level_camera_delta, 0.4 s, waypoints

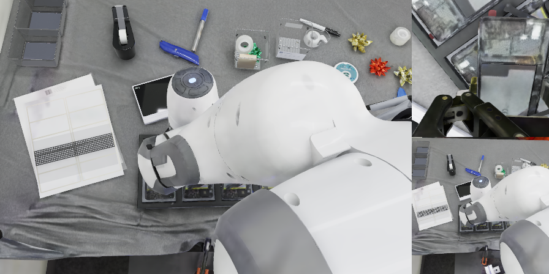R 13 832 266, 1 100 -4, -56 -2 -83, 76. Camera 899, 6 93 35, 100 -7 0

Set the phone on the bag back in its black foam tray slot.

R668489486504554500460
